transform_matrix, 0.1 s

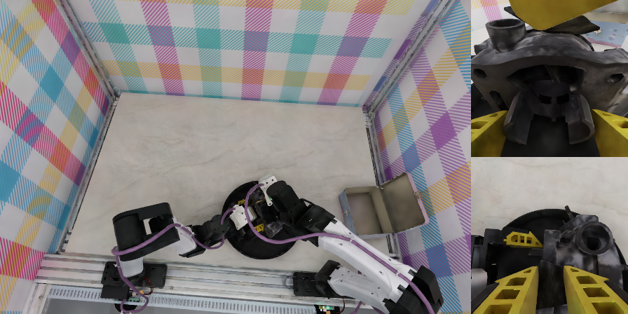R 220 -94 150, 49 40 -78, 57 -82 -6, 22. L 201 -70 67, 53 -79 -32, -83 -55 -2, 75. Camera -90 -10 1000, 48 1 -88, 5 -100 1
right matrix: 0.662 0.565 0.492 0.220 0.408 -0.823 0.396 -0.094 0.629 -0.061 -0.775 0.150; gripper: 0.022
left matrix: 0.160 -0.835 0.527 0.201 -0.282 -0.550 -0.786 -0.070 0.946 -0.023 -0.324 0.067; gripper: 0.075

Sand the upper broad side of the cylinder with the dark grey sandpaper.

right matrix: 0.623 0.609 0.490 0.225 0.480 -0.793 0.375 -0.111 0.617 0.002 -0.787 0.136; gripper: 0.017
left matrix: 0.161 -0.834 0.527 0.200 -0.281 -0.551 -0.786 -0.070 0.946 -0.022 -0.323 0.067; gripper: 0.070
